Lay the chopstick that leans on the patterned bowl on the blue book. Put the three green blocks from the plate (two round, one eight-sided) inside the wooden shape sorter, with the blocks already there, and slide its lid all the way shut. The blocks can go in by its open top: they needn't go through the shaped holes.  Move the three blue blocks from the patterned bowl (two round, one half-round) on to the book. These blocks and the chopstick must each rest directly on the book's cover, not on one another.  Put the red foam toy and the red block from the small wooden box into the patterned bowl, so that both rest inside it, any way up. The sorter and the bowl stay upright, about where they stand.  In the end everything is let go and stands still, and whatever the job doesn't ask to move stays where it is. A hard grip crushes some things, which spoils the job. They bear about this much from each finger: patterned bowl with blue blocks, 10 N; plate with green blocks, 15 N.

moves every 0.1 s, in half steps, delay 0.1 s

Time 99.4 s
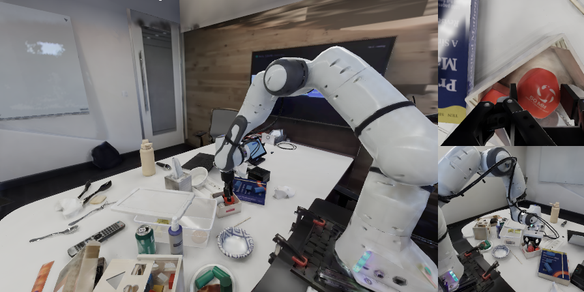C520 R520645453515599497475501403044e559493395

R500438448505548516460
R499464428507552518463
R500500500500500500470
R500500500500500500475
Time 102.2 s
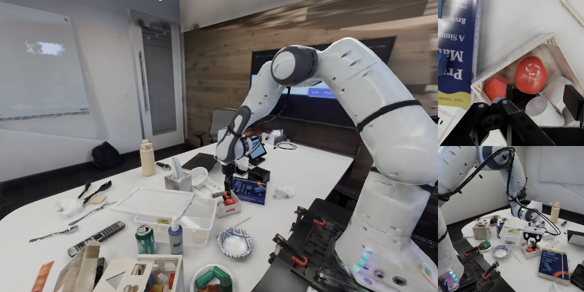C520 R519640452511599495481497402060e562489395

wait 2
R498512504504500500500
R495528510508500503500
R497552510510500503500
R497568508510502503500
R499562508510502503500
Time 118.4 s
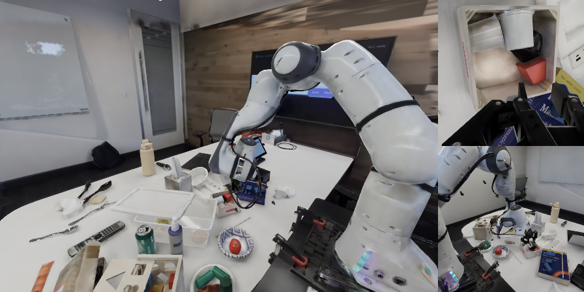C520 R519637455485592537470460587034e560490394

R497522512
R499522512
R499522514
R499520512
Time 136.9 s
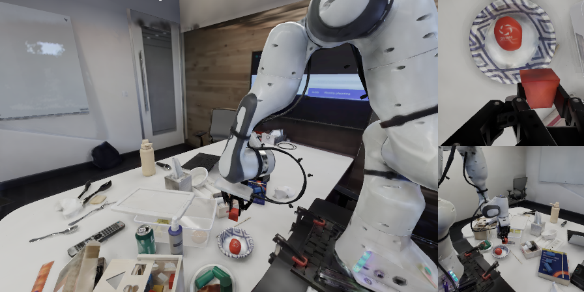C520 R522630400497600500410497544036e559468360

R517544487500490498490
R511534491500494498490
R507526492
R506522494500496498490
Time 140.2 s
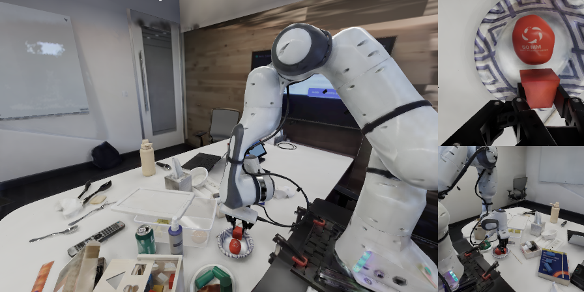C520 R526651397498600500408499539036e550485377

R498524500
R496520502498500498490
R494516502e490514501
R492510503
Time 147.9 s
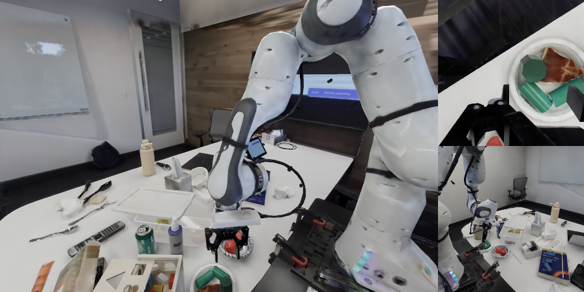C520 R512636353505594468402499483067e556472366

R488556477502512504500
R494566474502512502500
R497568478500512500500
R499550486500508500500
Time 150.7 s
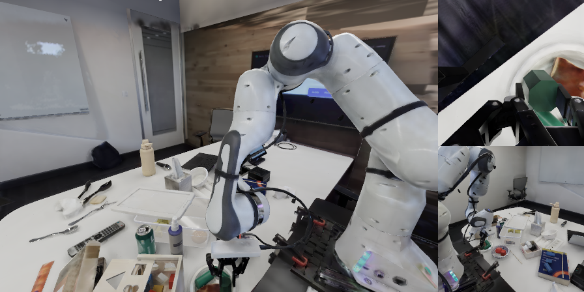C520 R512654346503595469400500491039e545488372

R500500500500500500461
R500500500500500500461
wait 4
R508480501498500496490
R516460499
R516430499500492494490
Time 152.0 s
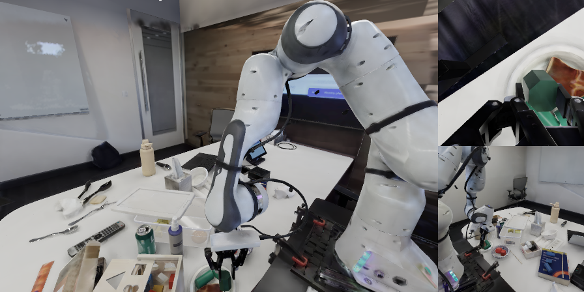C520 R511646347506595471402500481039e548480364

R509386489510450497490
R505400490512448497490
R500412494512448497490
R492422493512448497490
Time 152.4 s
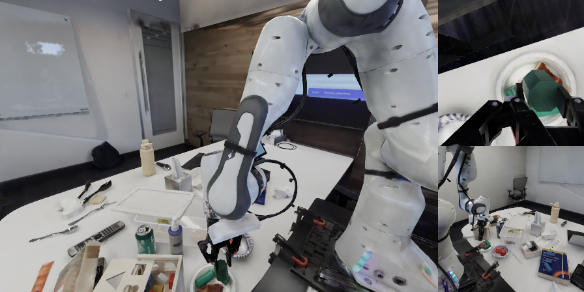C520 R508632345512597478411501455039e556469353

R484430493512450497490
R470438492512450499490
R462444491512450499490
R455452491512448501490
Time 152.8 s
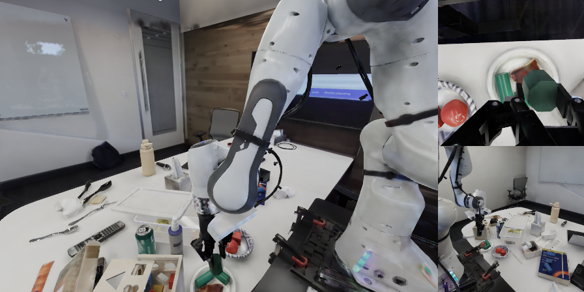C520 R503623343515598487426503433039e560465348

R450458493510446501490
R446464494510444503490
R440470494510444503490
R436476494510444503490
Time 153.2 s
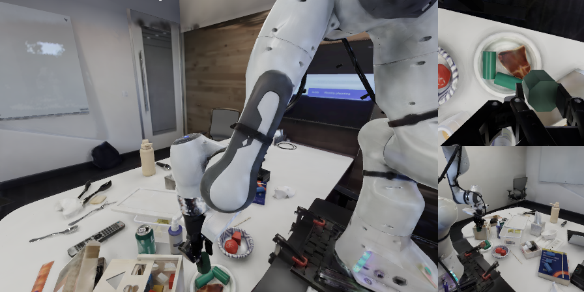C520 R493618341513599496446504416039e561464345

R430484493510444503490
R422494491510446505490
R422500491510450505490
R440504496508460503490
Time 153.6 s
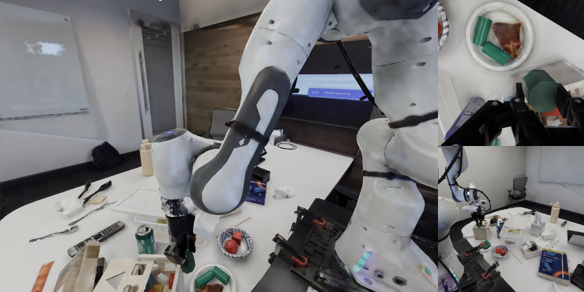C520 R481614338508600503474505404039e558466344

R448506497506468500490
R456506499506472500490
R458504501506476502490
R464502500504480502490
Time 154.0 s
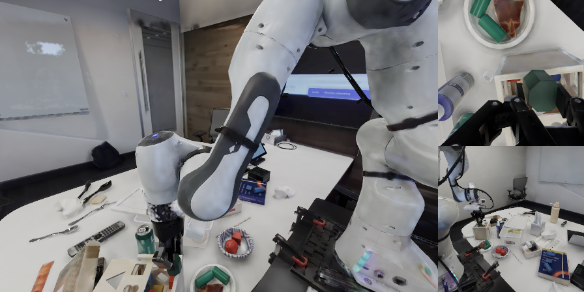C520 R474615337505600505487506401039e555468343

R470502500504484500490
R480502501504488500490
R482502501504488500490
R484502499504488500490
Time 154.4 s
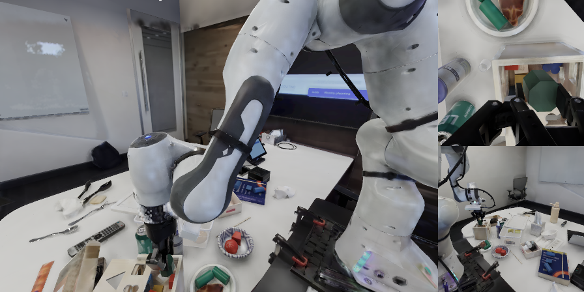C520 R469615336503600506494507400039e553470343

R482500499504488500490
R480500499504488502490
R482500499502490500490
R488500499502494500490
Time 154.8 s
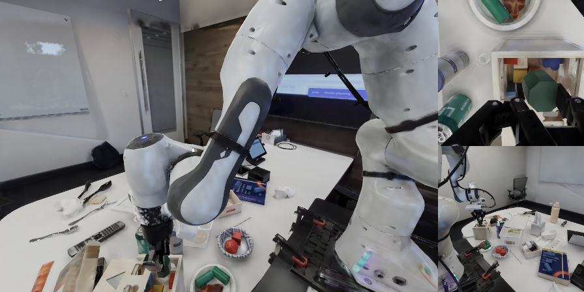C520 R467616336502600507498507400039e552471343

R492500499
R498500500
hold
hold
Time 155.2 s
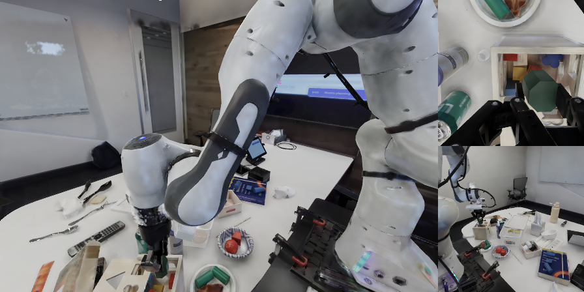C520 R466616336501600507499507400039e551472343

R498516494498498500490
R497530486492498501490
R497552488492500501490
R496566494492500501490
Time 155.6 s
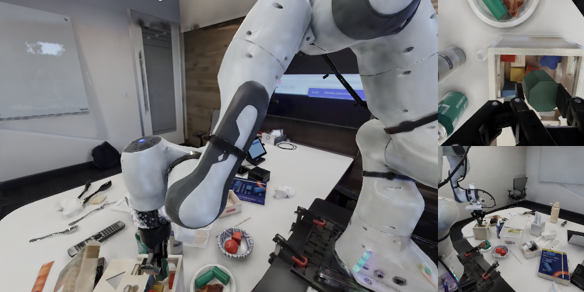C520 R466618334501600506500506400039e550473343

R496576500
R496578502
R494574502
R492566503
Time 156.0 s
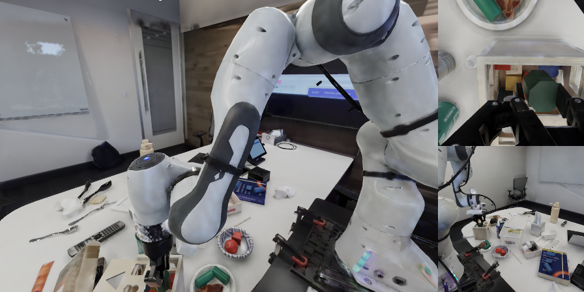C520 R467628334502600504500504400039e545478344

R489552507
R491542509
R493534512
R495528510
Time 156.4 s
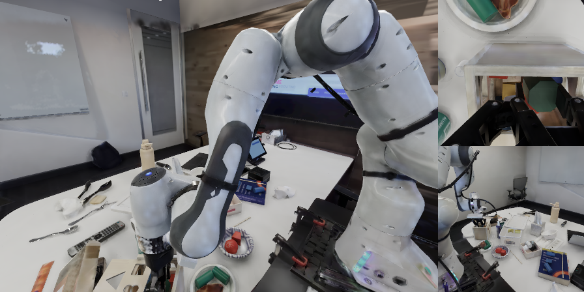C520 R467636333502600502500502400039e541484344

R495520510
R497516510
R501514508504500500490
R503516508
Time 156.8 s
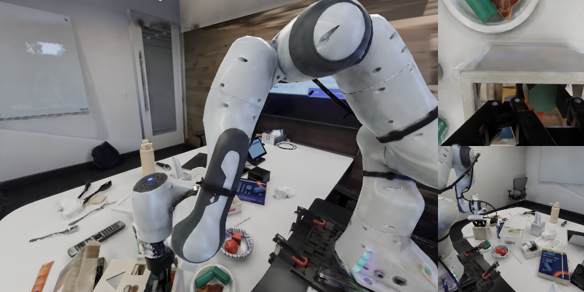C520 R468639334502600502500502400039e539486344

R503516508
R501512508
R499508508
R495504508
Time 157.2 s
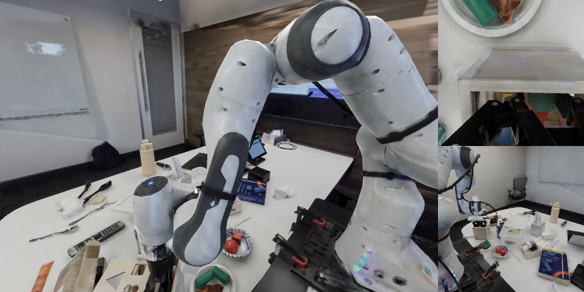C520 R469641334503600503501503400039e539487344

R495500508
R495500508
R495500508
R498500506
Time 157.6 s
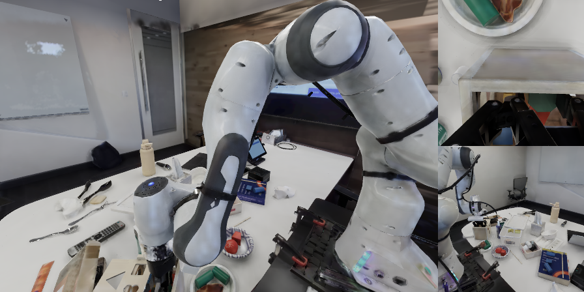C520 R468642334503600503501503400039e539487344

hold
hold
hold
hold
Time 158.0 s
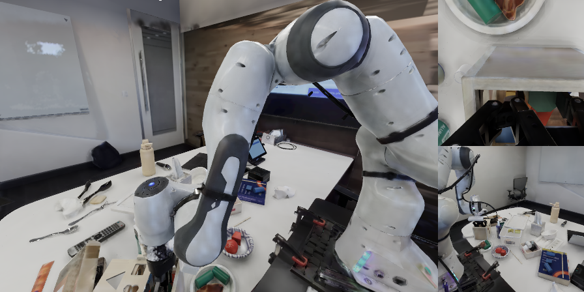C520 R468642335502600504501504400039e539487343

hold
hold
R502500500498500498514
R502500500498500498506
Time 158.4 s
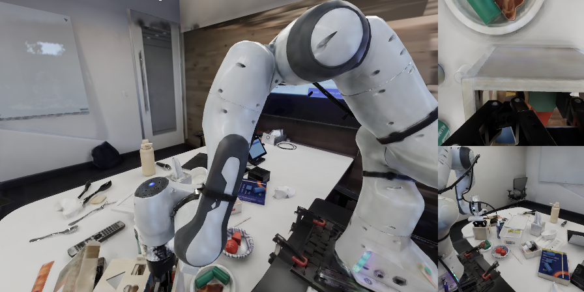C520 R468642335502600504500504400039e539487343

R502500500498500498506
hold
hold
hold
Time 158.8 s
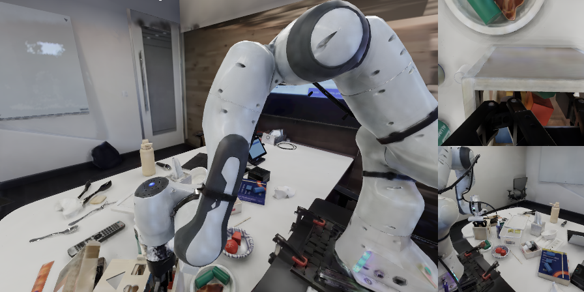C520 R468642335502600504500504400045e539487343

hold
R502500496
R502500496
R502500496
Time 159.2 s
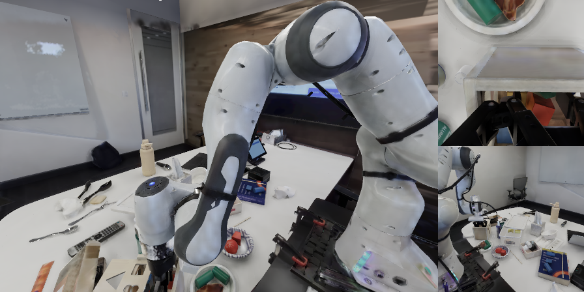C520 R468642335502600504500504400045e539487344

hold
R508482499500500496500
R514464499
R512438499
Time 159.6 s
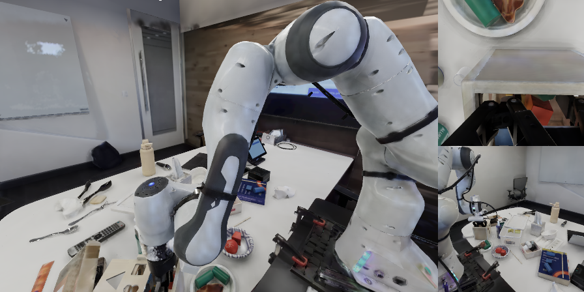C520 R469642335503600503500503400045e539487344

R510414499
R516396501502502498500
R526386504
R549400519504514500500
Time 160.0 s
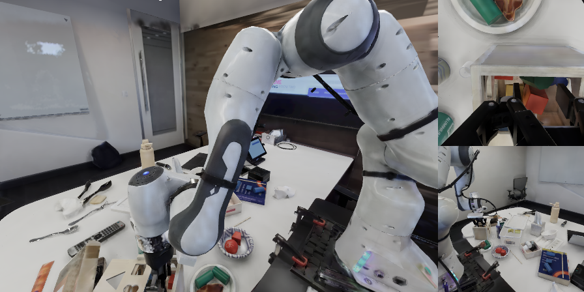C520 R468633334504600504500504400045e542482344

R566416534508524505500
R587452548512532505500
R599480555514538505500
R593498548514536507500
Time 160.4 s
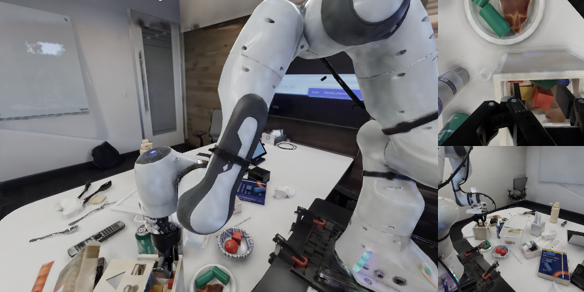C520 R474624339505600507491507401045e550474344

R589510546516534507500
R587514544516534505500
R581514542516534505500
R578520539514536505500
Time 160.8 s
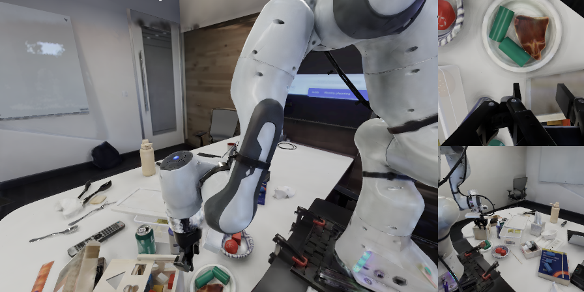C520 R487627346508599513475514404045e552471342

R572526537514536505500
R562526534514532503500
R548532527512528503500
R533536520510526503500
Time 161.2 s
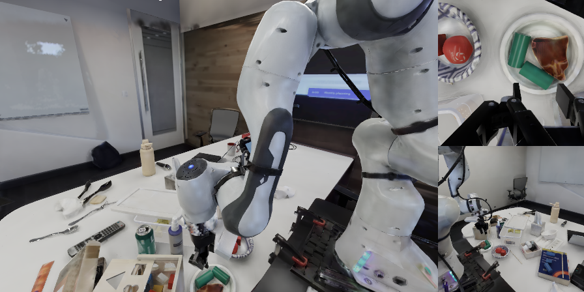C520 R498632352513598517460521411045e552471339

R523538516510522505500
R515536513508518505500
R509530511508514505500
R505524508506512504500
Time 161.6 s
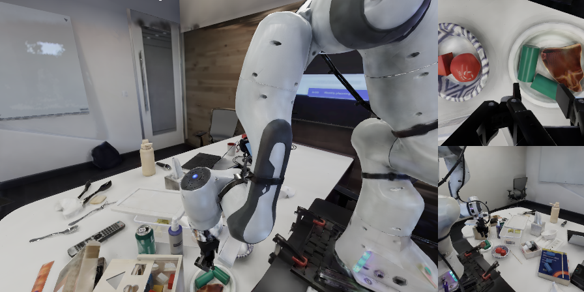C520 R503637354516597519452525416045e549474337

R502520506506510504500
R498518504506510504500
R498518504506510504500
R498518504506510504500
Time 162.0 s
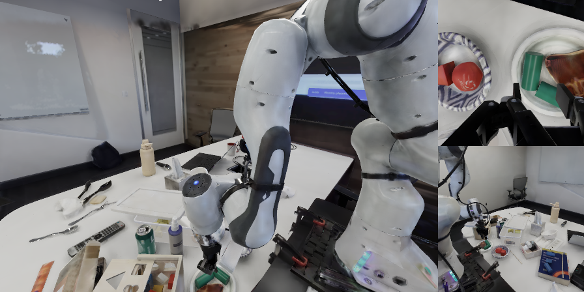C520 R505640354518596520450527418045e548476336

R496514504504508504500
R492508505504506504500
R490504505504506506500
R490502505504506506500
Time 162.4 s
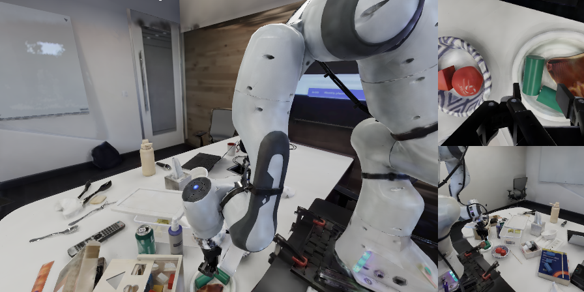C520 R506642354519596521449528419045e546477336

R490500503504506506500
R490500503502506506500
R492502501502504504500
R494502502
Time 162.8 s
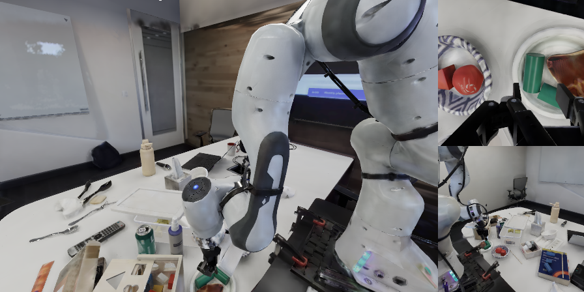C520 R505641354518596521447528420045e546477335

hold
hold
hold
hold
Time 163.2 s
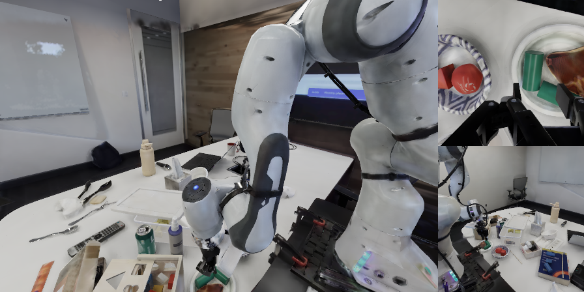C520 R505642354518596522446528420045e546478334

hold
R496518506502500504500
R489536511501500508500
R495556518503502508500
R503568518504502506500
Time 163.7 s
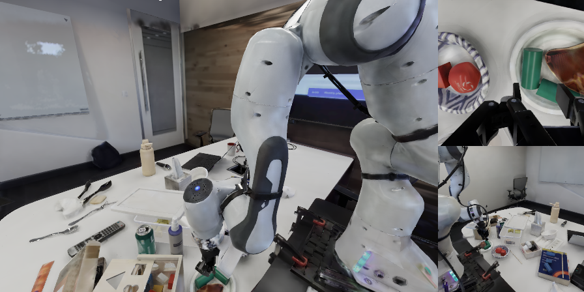C520 R504644355515596522445526421045e545480334

R507568518
R503550512
R501540508
R502530506
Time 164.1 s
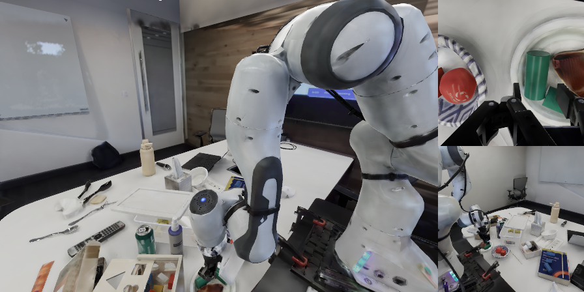C520 R505653358514596522444526422045e540487332

R502526506
R504522504
R506520504
R508518503500498498500
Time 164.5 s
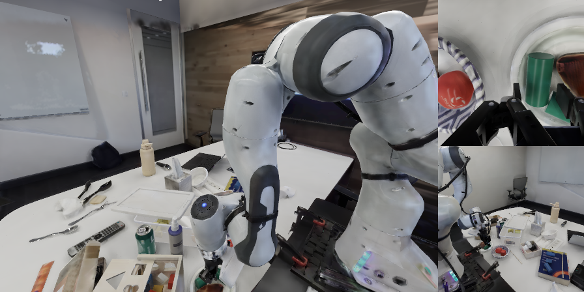C520 R506657359514596523444526422045e537490332

R510518503
R510518501500500496500
R508516501
R506510500
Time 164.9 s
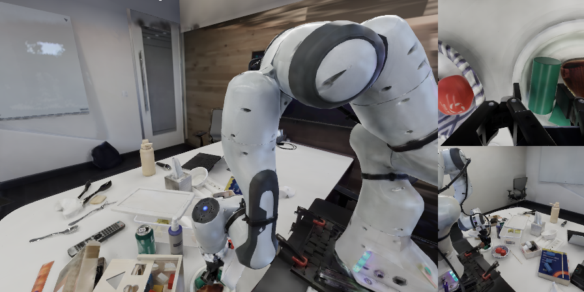C520 R507659359515596523444528422045e536492332

R504506498
R502502498
R502502496
R502502496
R502502496
R502502496
R502502496
R502502496
R502502498
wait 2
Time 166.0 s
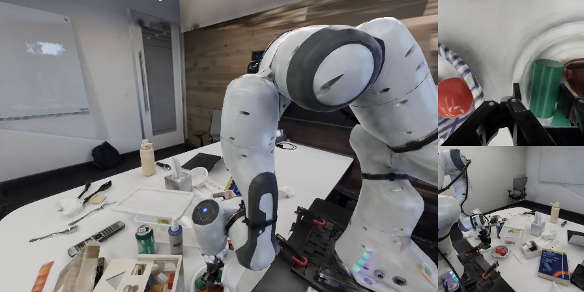C520 R507660359515596523444528422045e536493332

hold
hold
hold
hold
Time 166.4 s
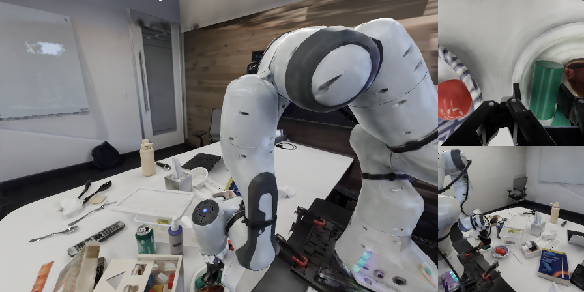C520 R507660359515596523444527422045e536493332

R502496500500498500460
R502498500500498500460
R502498500500498500460
R502498500500498500470
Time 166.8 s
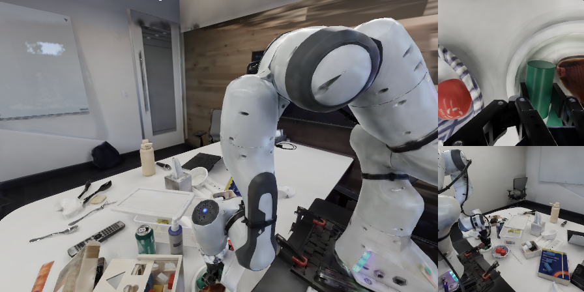C520 R507660359515596523444527422029e536493332

R502498500500498500472
R502496502500500500472
R502496502500500500472
hold
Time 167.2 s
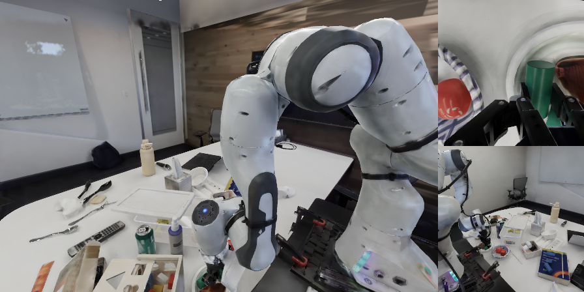C520 R507660359515596523445527421029e536493332

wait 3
R506478494500500498490
R511460489500500496490
R509426485500496494490
R505396480500490496490
R493362478500478496490
R487338479500468498490
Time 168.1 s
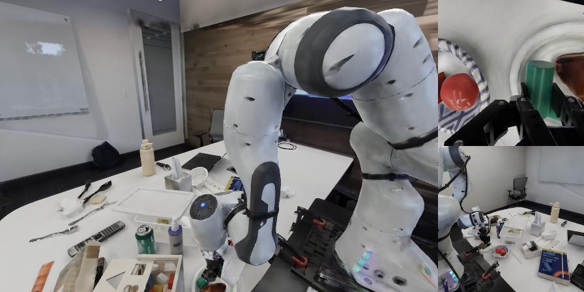C520 R507653358516596524447529420029e540487333

R468334476500460498490
R452338469500454498490
R438372464502456498490
R432406461502460498490
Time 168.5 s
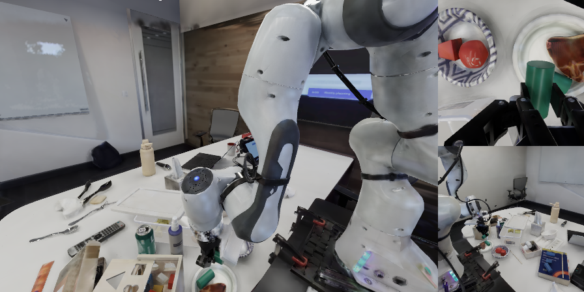C520 R500631355512596527463529412029e552472334

R429438459502464498490
R442466466500472496490
R432482465502474496490
R424490463502474496490
